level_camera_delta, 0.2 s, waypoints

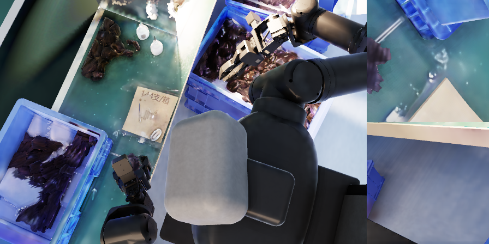R 145 1035 399, -56 76 -33, 82 58 -6, 14. L -186 1064 97, -27 79 55, 90 0 44, 69. Camera 1084, 0 98 22, 100 0 0

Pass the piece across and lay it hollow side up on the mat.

R517518516501501498498 L501505502501501500494
